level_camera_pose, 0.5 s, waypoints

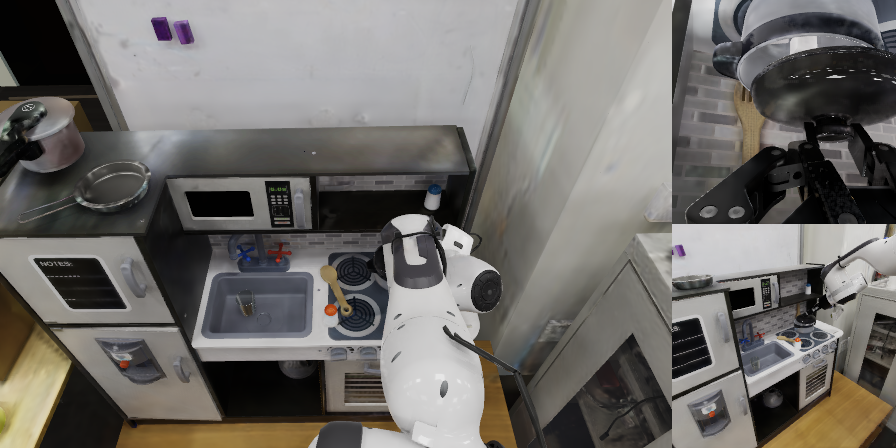R 141 821 679, -28 61 74, -93 1 -36, 29. Camera 940, -1 73 68, 100 1 0
R535705420472561574407501464029

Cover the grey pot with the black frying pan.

R537708424473562574406500465000
